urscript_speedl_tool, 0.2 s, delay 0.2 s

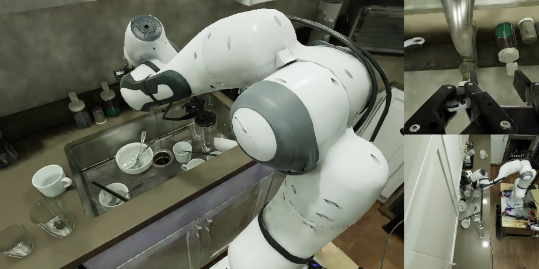R -240 445 755, -34 73 60, -88 -2 -48, 49. Camera 705, 0 69 73, 100 0 0

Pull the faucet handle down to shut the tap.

speedl(in_tool([-0.048, -0.058, 0.061, -0.06, -0.09, -0.08]), a=5)
rq_move(111)
